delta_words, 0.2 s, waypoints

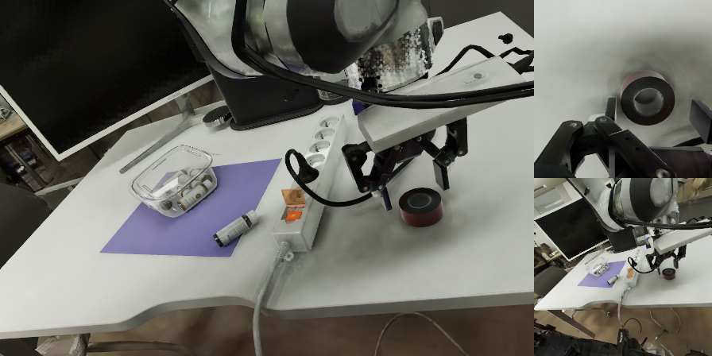R 71 337 387, -1 100 0, -99 -1 -11, 72. Camera 374, -21 52 83, 93 38 0

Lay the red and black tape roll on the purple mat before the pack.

R right 3 down 10 near 1 ccw 1 close 1
